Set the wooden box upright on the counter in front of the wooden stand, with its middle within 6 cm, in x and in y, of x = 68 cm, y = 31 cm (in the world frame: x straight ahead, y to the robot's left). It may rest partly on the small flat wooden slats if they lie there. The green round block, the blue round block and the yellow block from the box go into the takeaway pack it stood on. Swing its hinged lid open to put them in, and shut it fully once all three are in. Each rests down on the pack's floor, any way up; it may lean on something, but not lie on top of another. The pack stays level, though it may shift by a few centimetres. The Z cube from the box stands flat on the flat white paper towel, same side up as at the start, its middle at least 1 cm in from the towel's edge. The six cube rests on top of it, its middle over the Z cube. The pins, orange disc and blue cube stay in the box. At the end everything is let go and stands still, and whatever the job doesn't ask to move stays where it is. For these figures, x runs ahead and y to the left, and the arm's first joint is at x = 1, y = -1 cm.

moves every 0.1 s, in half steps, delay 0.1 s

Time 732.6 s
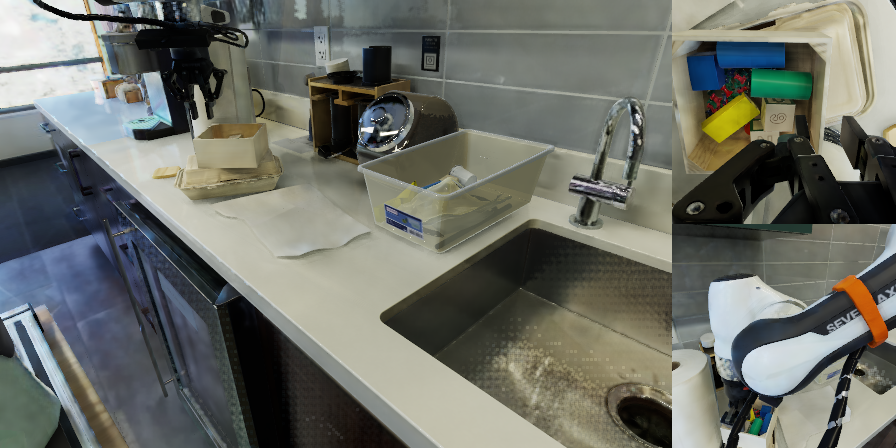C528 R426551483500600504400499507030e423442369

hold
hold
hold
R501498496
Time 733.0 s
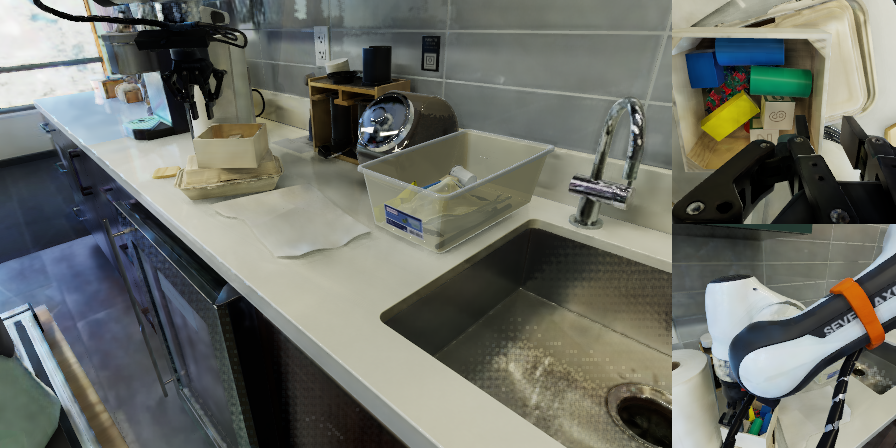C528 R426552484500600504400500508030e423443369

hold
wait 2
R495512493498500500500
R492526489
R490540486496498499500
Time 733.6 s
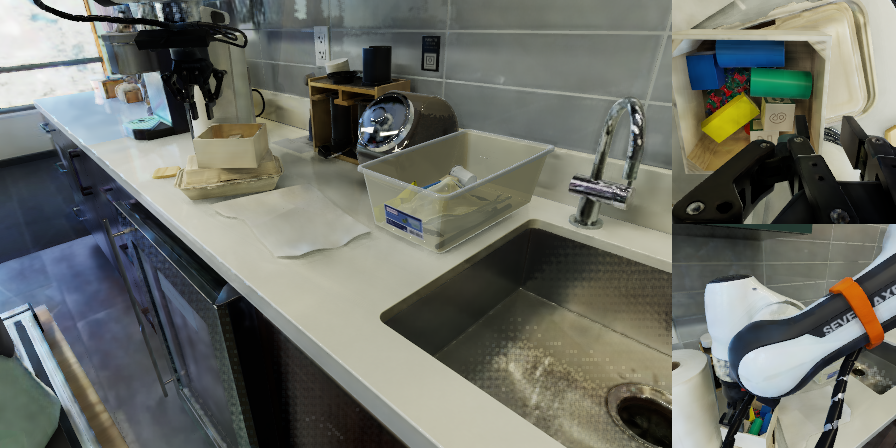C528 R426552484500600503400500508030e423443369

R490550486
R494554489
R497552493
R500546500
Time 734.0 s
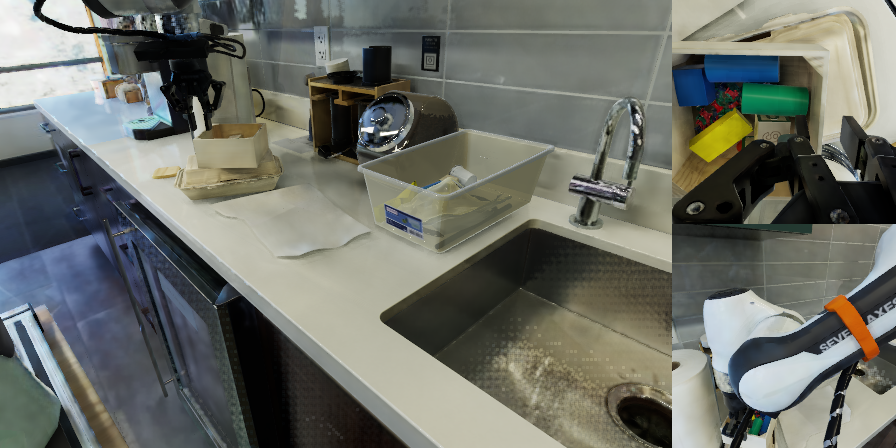C528 R424557482500600500400500507030e423445371

R502542502
R502530502
R504522503
R504512501
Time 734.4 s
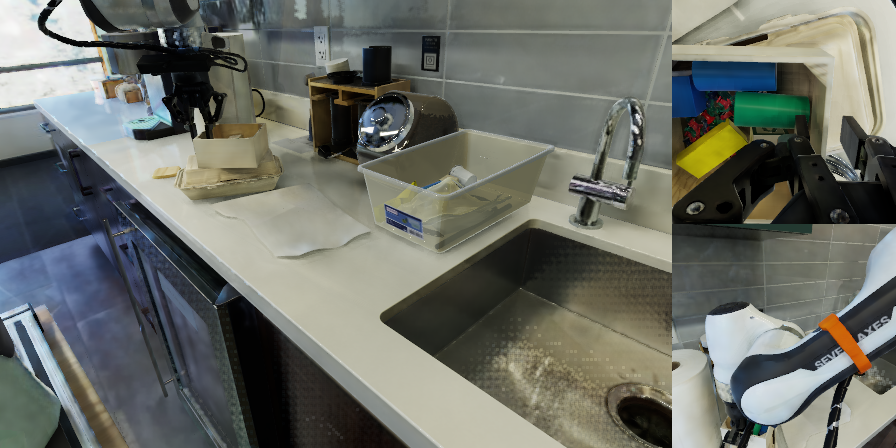C528 R424563482500600499400500507030e424447373

R504508501
R504504501506500499470
R504502501506500499470
R505500497504500499473
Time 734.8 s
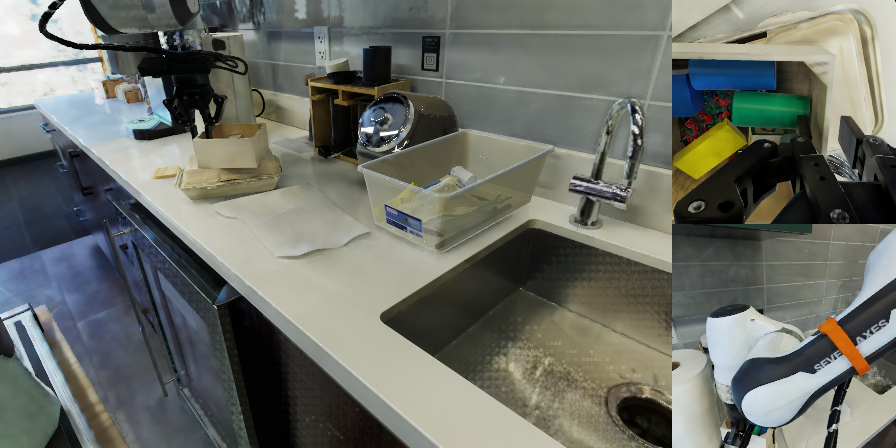C528 R424564482500600500400500507022e424447374

R503498494502500500483
R503496494502500500493
R503496494502500500495
R503496494502500500495
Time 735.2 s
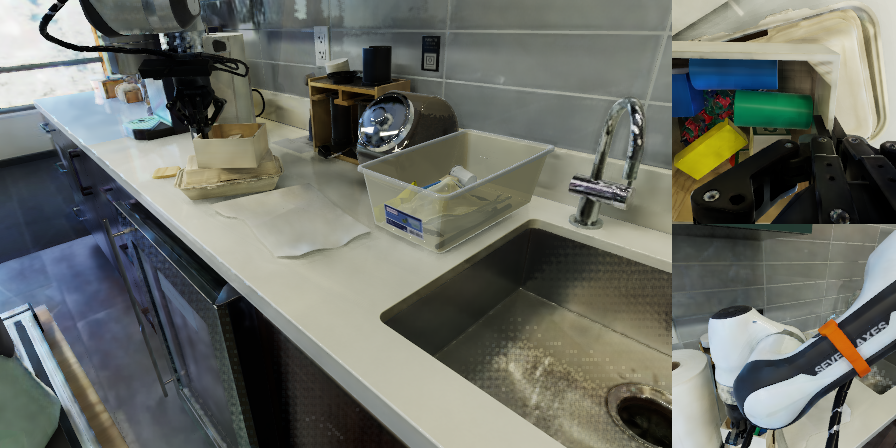C528 R424564482500600501400500507005e424447373

R503496494502500500495
R503496496
R501496496
R501496496
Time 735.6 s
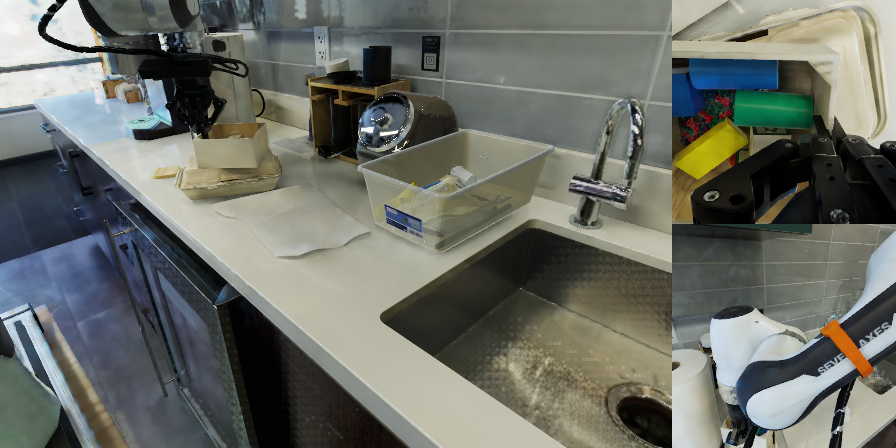C528 R424564482500600502400500507005e424447373

R500496498
R498496500
R496496501
R494496501
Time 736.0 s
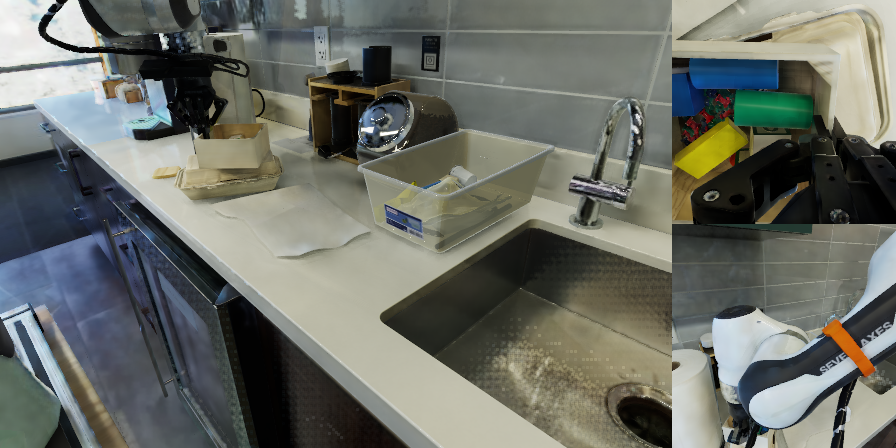C528 R425564481500600502400500507005e424446373

R494496501
R496496501
hold
hold
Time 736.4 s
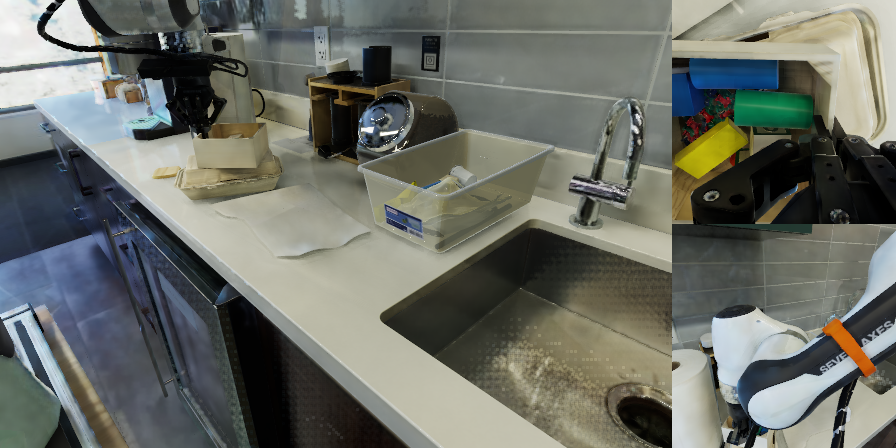C528 R424564482500600502400500507005e423446373

hold
hold
hold
R502486500
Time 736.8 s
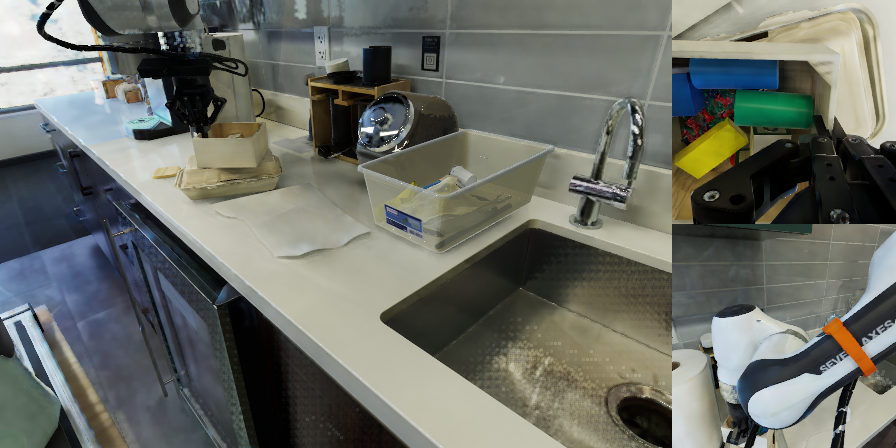C528 R424564482500600502400500507005e423446372

R502470500
R502454500498498500495
R505446497
R517446493496480499495
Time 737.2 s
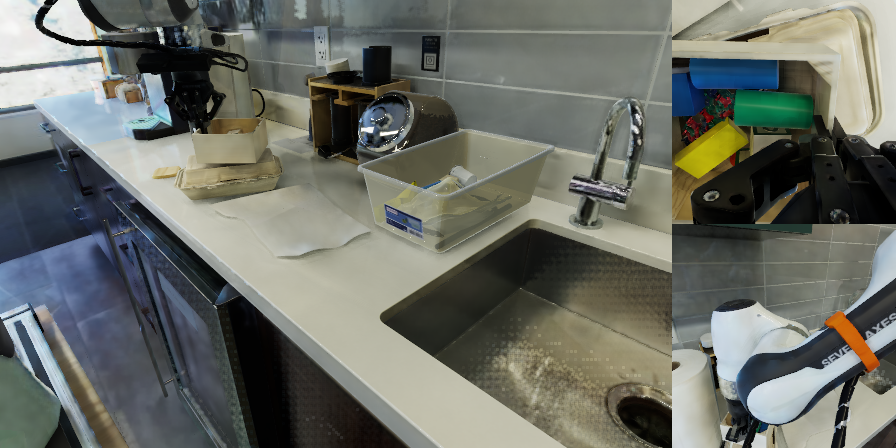C528 R424560482500600503400500506005e423445371

R532452489496462499495
R545460487498450500495
R552464488498444502495
R553466486497442504495
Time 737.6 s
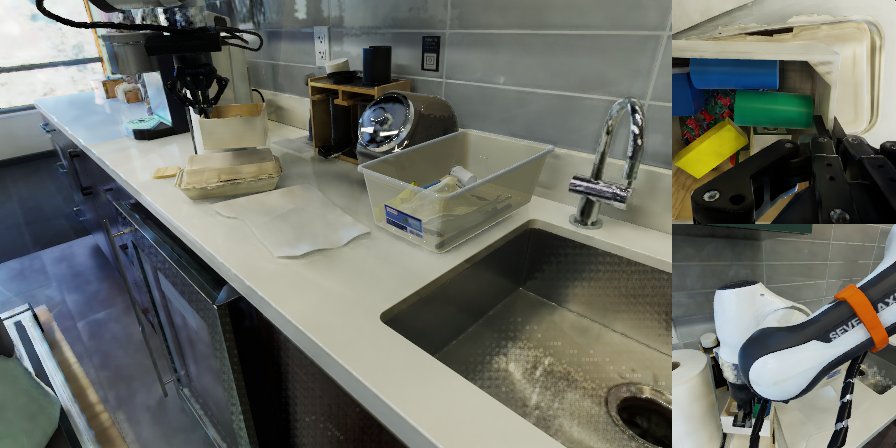C528 R428554481501600503400501491005e423442368

R553466486497442504495
R553464486498440502495
R552460488498440502495
R556458490498440502495
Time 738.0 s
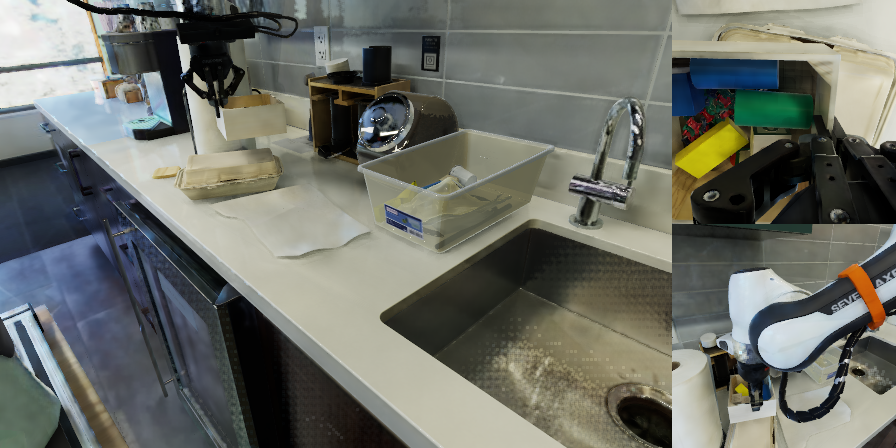C528 R438549478500600503409501458005e427440365

R560456493498438502495
R568454494498436502495
R576454495498434502495
R585454497498432502495
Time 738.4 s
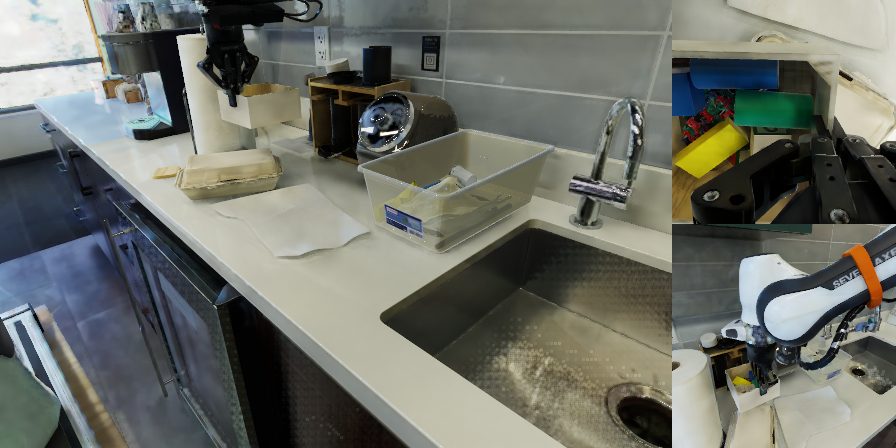C528 R448543476500600502427501431005e429439362

R595454498498430502495
R607460500498428502495
R615466505498428502495
R622488513498432502495
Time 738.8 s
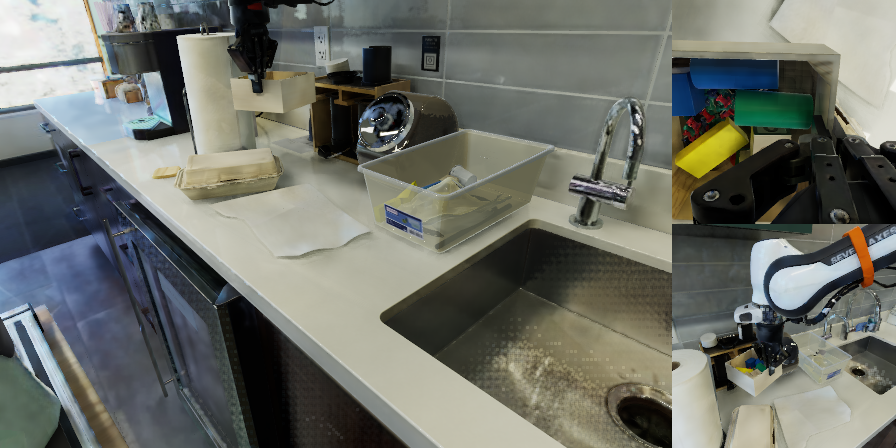C528 R462536473499600501457500410005e434440361

R628510522498436502495
R621546529498442502495
R612576535498448502495
R589604540498454502495
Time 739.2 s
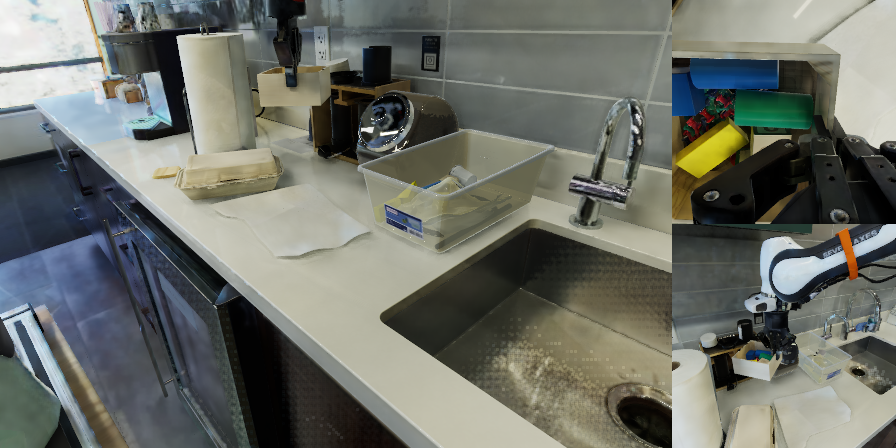C528 R479536472499600500488500401005e440444362

R570622543498460500495
R549630548500466500495
R537634550502472498495
R525628546504480499495
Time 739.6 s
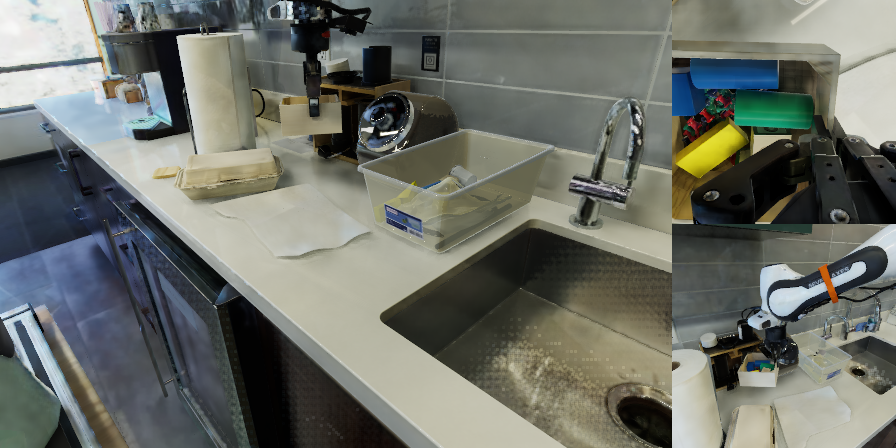C528 R487553474498600497509497400005e447453368

R517624545504486499495
R514602539504492499495
R515582533503496496495
R518564529
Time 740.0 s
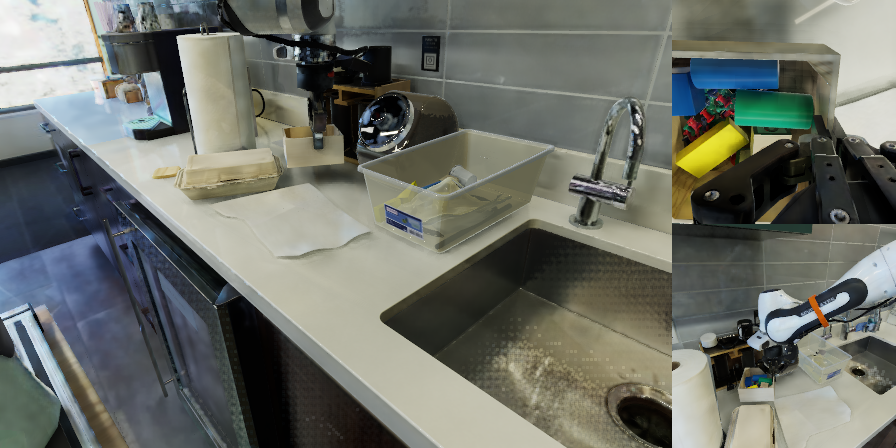C528 R487571477497600497517498401005e451462373

R520556525
R521548523
R521544521
R519532521
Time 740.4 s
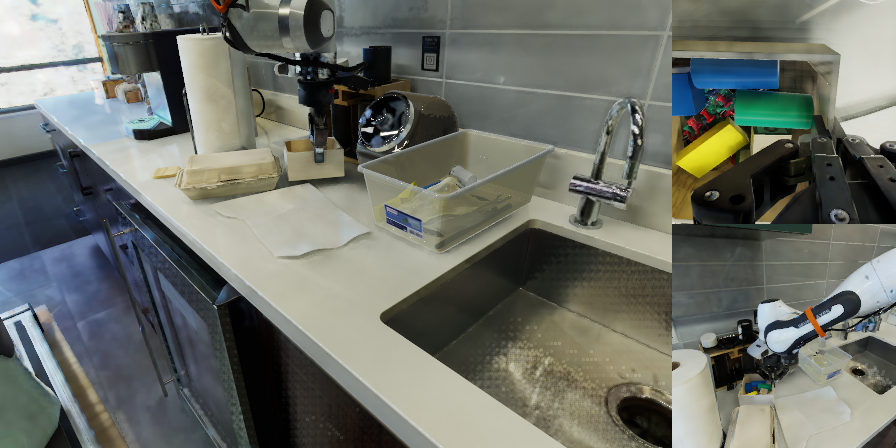C528 R487578478497600497518498402005e452466375

R519522521
R519514521
R519512521
R515510519
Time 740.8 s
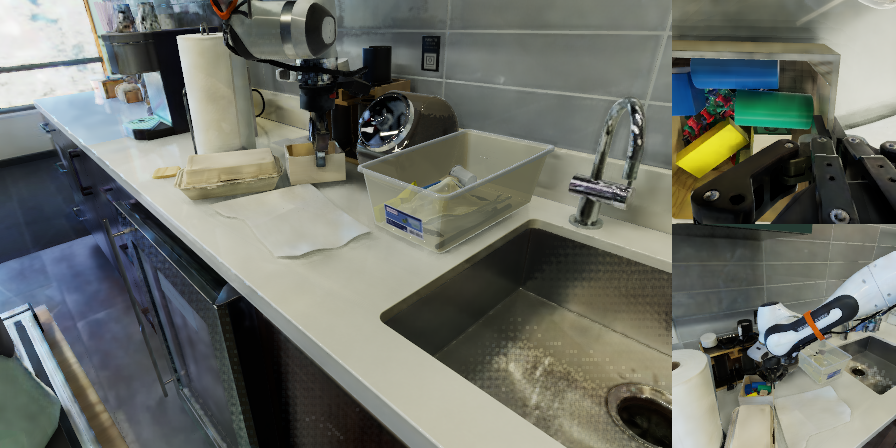C528 R488580479498600498518498402005e453467376

R508510513
R503508507
R499504504
hold
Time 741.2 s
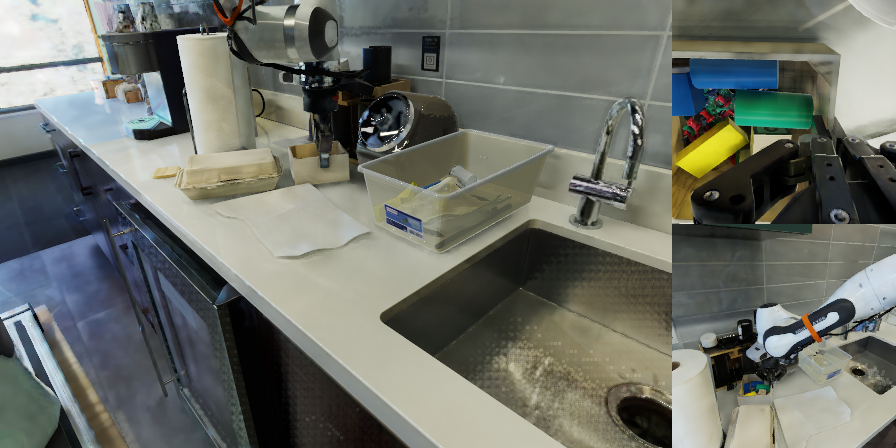C528 R490581480499600498518499402005e453470377

hold
R496498497
R498498498
R498498498
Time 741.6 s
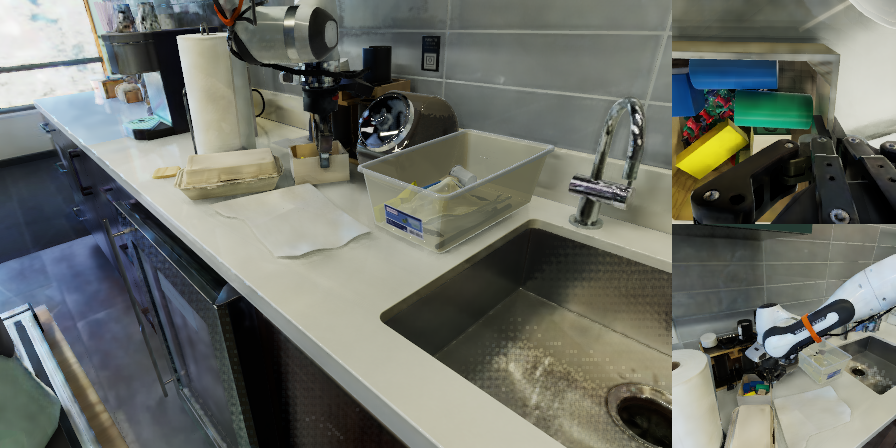C528 R490581481499600498517499401005e453470377

R498498498
R498498498
R498498498
R498498498
R498498498500498502525
R498498498500498502525
R498498498500498502524
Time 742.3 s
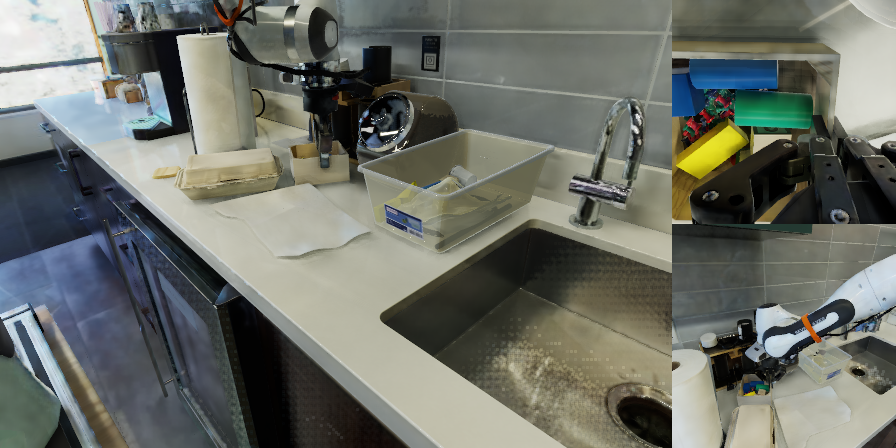C528 R490581481499600499517499401011e453470377

R499500496500500502514
R501472494500500500505
R501446492
R488416502499500504500
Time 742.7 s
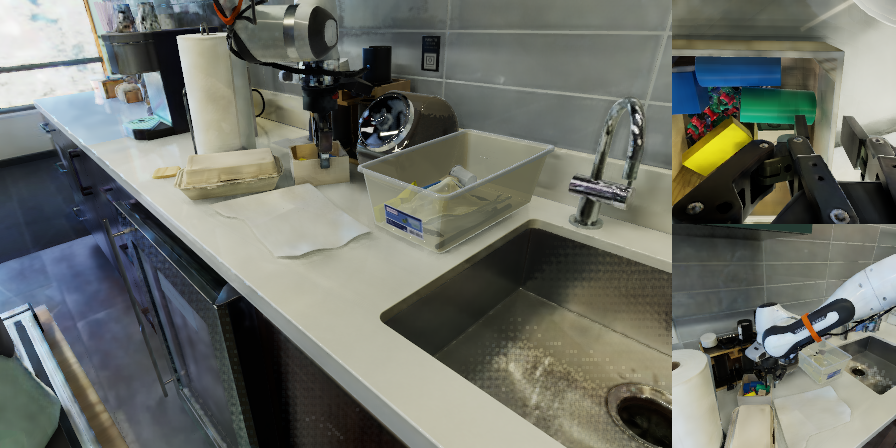C528 R490580482499600499517499401031e453469377

R472398508497500508500
R443410528496500514510
R418432546495500519510
R417462550497502522512
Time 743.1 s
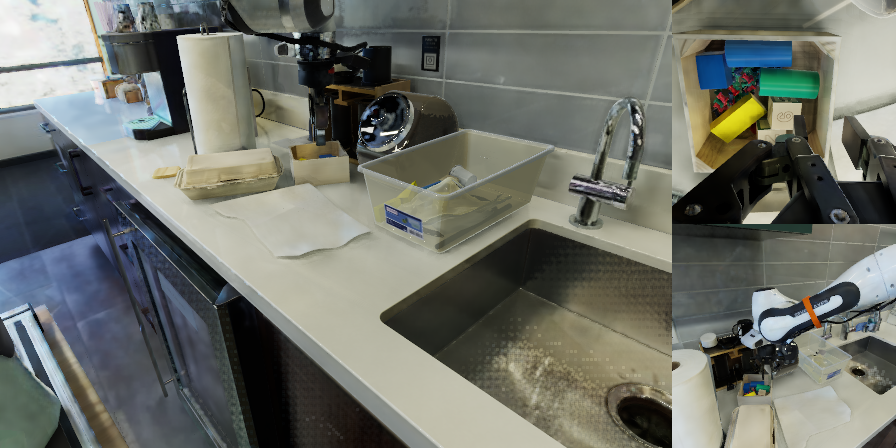C528 R487567484497600499517500401037e452466376

R425486551497502520500
R452504537498502516500
R474514524498502512500
R488514514499504508500
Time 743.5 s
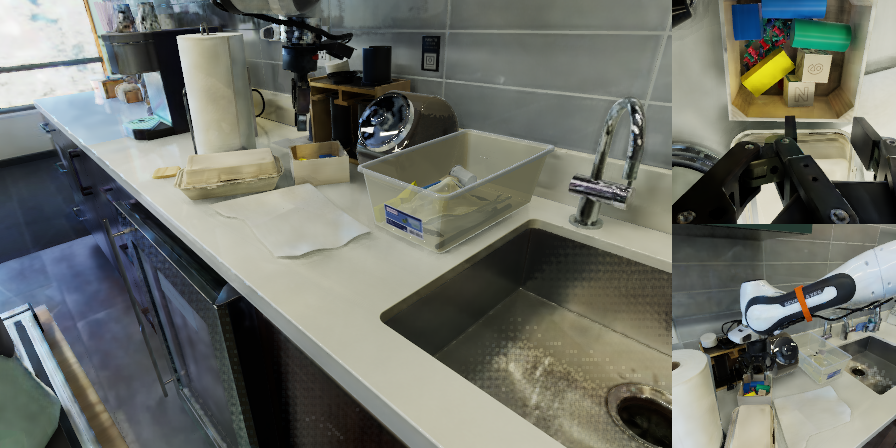C528 R477562490491600498518500402045e449468379

R491510509499504508500
R489506506499502506500
R489504506499502506500
R489504506
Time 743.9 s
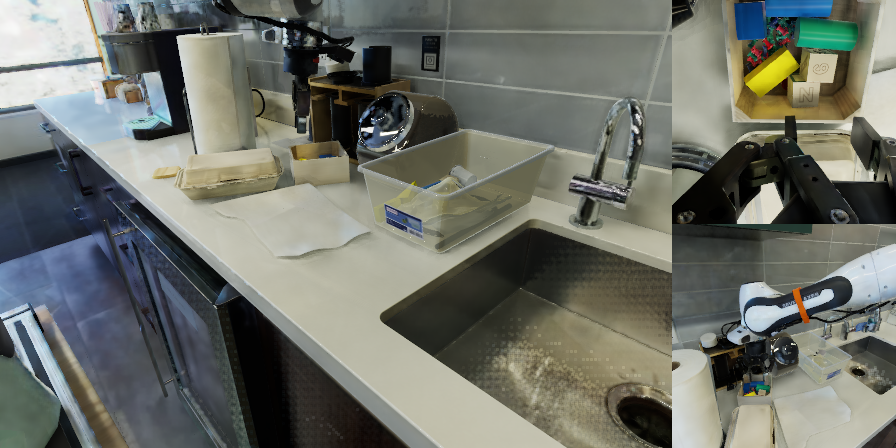C528 R477563491490599498517500401045e449470380

R493504505
R498504502
hold
R504500499
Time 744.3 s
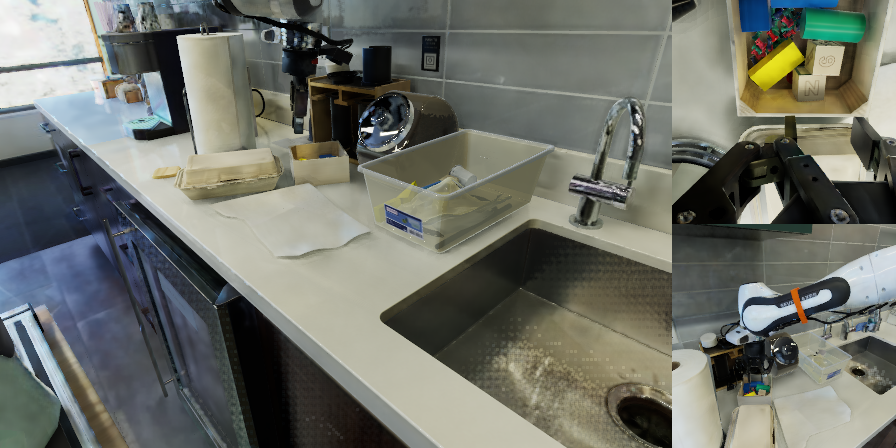C528 R476563492488599498517500401045e449471381

R505500497
hold
hold
hold
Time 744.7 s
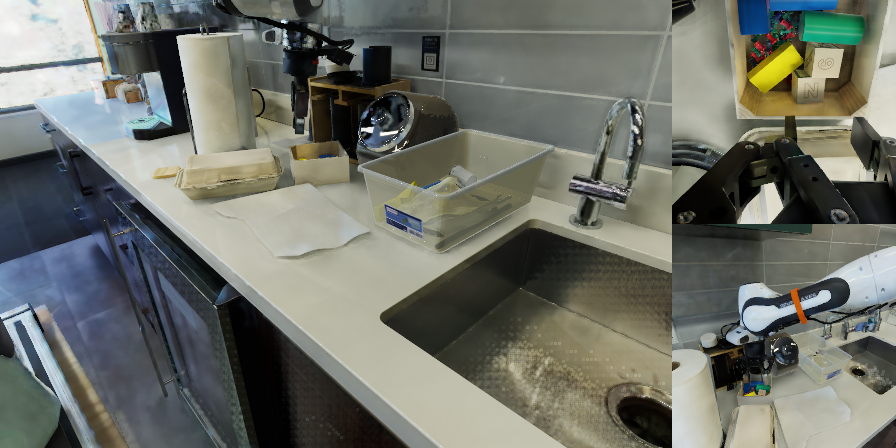C528 R476564492488599498516500401045e449472381

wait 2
R498520500
R498542500
R496562501
R495574503
R497576506
R499572506
